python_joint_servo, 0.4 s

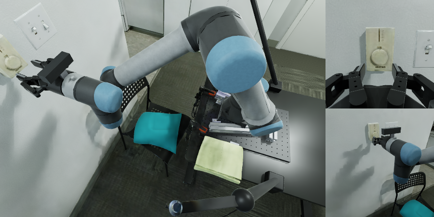R joints -152 -54 87 -213 -118 0, 694 394 465, 100 1 0, 1 -100 0, 50. Camera 177 589 849, 20 -49 -85, -93 -38 0
arm.servo_j([-2.647, -0.946, 1.513, -3.711, -2.055, 0.000])
arm.gripper.move(0.050)

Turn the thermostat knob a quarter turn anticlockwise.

arm.servo_j([-2.681, -0.894, 1.398, -3.646, -2.022, 0.000])
arm.gripper.move(0.049)
